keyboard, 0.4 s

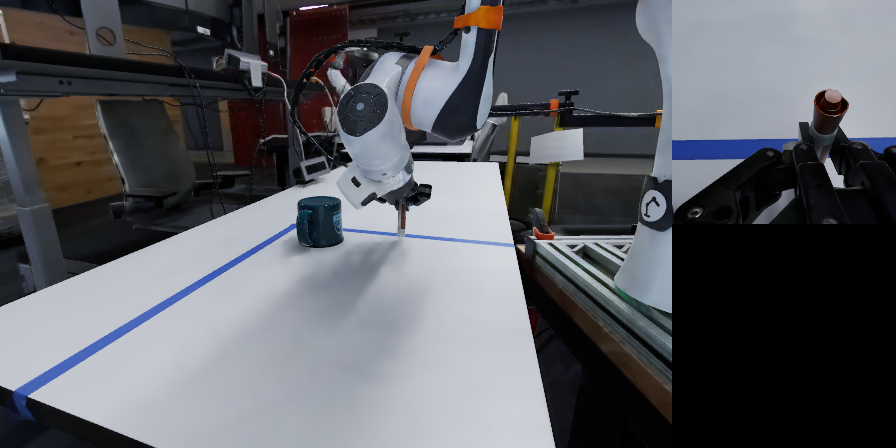R 136 193 755, 29 57 77, 93 1 -37, 18. Camera 275, -1 29 96, 100 3 0

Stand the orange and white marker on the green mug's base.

> a29 r74 w3 x17
